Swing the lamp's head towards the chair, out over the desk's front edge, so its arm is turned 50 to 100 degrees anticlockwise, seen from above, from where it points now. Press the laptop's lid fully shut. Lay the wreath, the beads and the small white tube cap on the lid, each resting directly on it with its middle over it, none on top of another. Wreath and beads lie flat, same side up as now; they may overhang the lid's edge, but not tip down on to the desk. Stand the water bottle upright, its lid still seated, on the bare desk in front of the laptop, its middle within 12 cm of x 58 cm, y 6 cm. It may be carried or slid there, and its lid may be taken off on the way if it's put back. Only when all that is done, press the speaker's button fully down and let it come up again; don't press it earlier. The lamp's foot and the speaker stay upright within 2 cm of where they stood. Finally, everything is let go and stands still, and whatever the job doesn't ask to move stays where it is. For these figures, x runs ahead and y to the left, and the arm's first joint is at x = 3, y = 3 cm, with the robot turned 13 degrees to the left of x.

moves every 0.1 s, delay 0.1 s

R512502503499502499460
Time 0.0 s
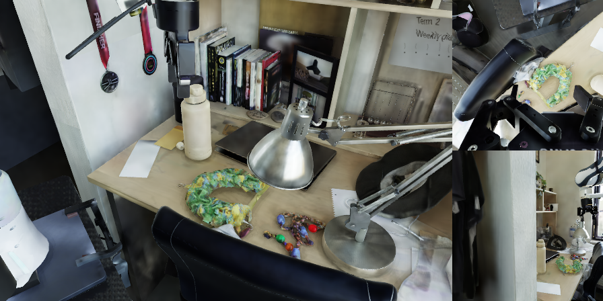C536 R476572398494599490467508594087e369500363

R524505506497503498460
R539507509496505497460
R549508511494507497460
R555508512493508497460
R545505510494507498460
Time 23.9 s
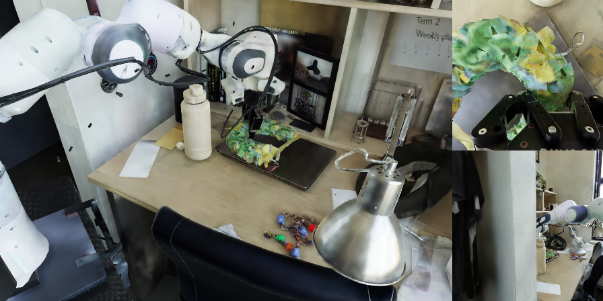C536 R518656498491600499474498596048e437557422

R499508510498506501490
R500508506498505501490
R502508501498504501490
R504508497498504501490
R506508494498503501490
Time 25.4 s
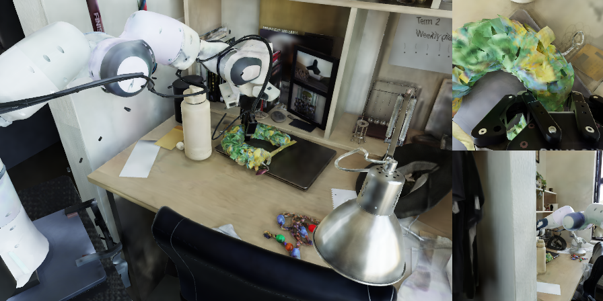C536 R516664503490599499481499598048e437566425

R502500497
hold
hold
hold
hold
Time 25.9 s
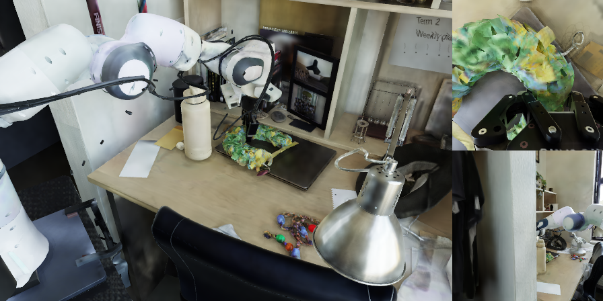C536 R517664502489599498481500598048e438568425

hold
R499499500500500500532
R499499500500500500532
R499499500500500500532
R499499500500500500525
R499499500500500500516
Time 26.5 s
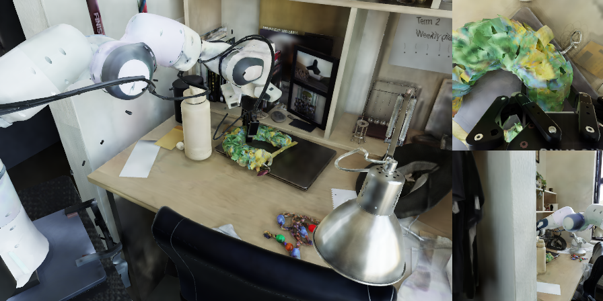C536 R517664502489599498482500598068e438568425

R499499500500500500507
hold
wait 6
R500487498500502499500
R501474497499503498500
R507460481499505497500
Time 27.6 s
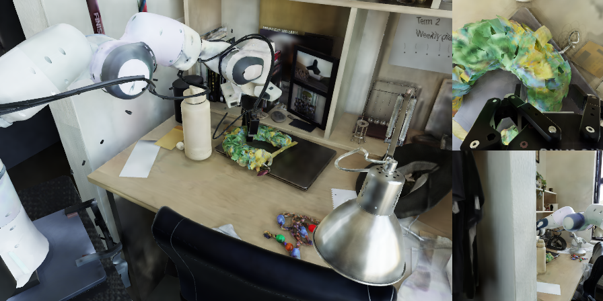C536 R517663502490599499483499598079e437566425

R513451465498506496500
R517459451498505497478
R518470445499503498478
R517482445499501499481
R511493458499499499491
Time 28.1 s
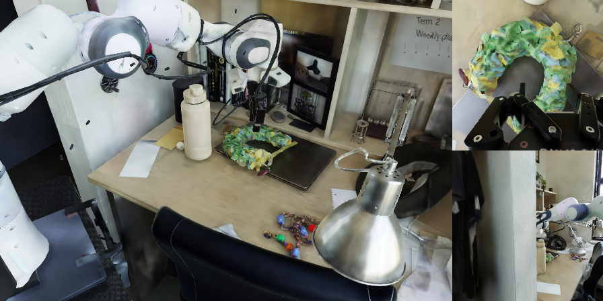C536 R523647492492600499490500599062e437553420

R511498461
R512499461500497499500
R516499456500496498500
R514498463500496498500
R513498461501497498500
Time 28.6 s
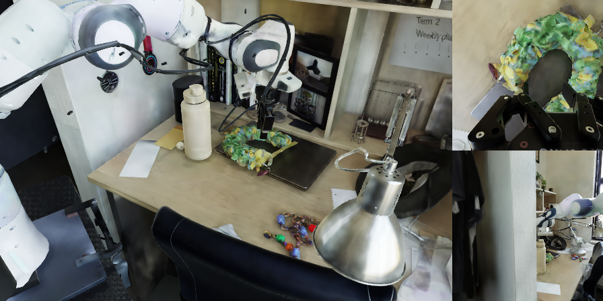C536 R528645477491600498491502600057e438547414

R512499459501497498500
R512500454501497498500
R509500462501497498500
R507501460501498498500
R505501458500500497500
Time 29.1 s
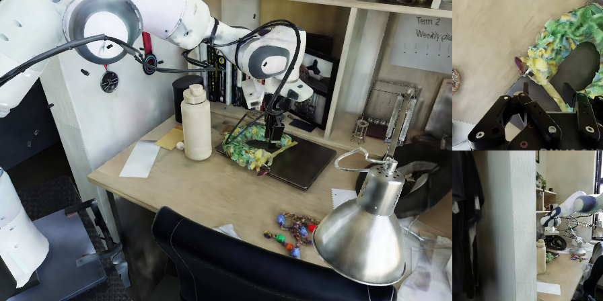C536 R533645463492600498491502600057e439542408

R505502454500501496500
R504502462500501496500
R502502460501503495500
R501503458500506493500
R500504452500508492500
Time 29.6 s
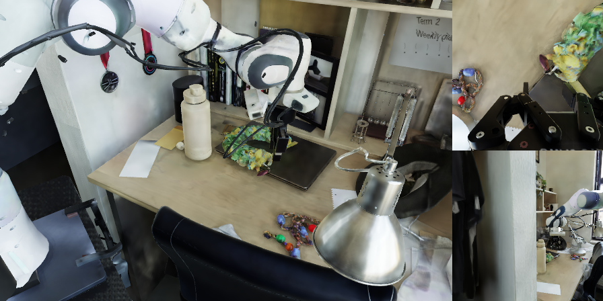C536 R536646449494600497497503600057e438536403

R499502461500507494500
R497502460500508494500
R497503459500510493500
R496504454500511492500
R496503462500509493500
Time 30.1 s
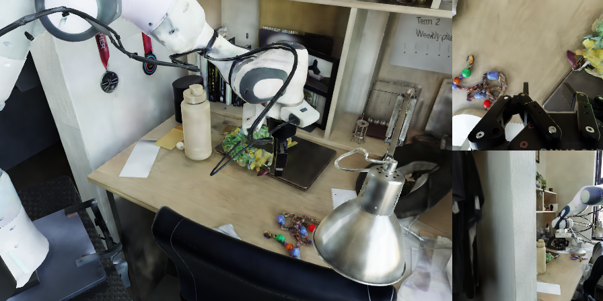C536 R536648434501600496508504600057e435530399

R495503460500509493500
R496503459499510492500
R496504454499512491500
R496503462499509493500
R496503461499509493500
